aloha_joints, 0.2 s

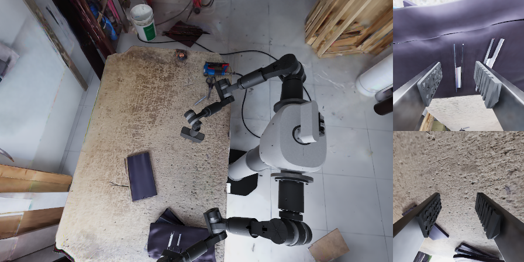R joints -43 98 48 -78 22 108 147, 516 -24 164, 18 5 -98, -97 17 -17, 45. L joints -124 -83 62 -85 1 123 -58, 480 653 113, -1 -18 -98, 100 -8 0, 43. Camera 419 311 1436, 5 -30 -95, -99 -16 0
[-2.163, -1.444, 1.082, -1.476, 0.019, 2.153, -1.012, 0.53, -0.757, 1.713, 0.837, -1.360, 0.377, 1.879, 2.557, 0.57]

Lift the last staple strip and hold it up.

[-2.163, -1.444, 1.082, -1.476, 0.019, 2.153, -1.012, 0.54, -0.806, 1.646, 0.896, -1.399, 0.397, 1.887, 2.552, 0.58]
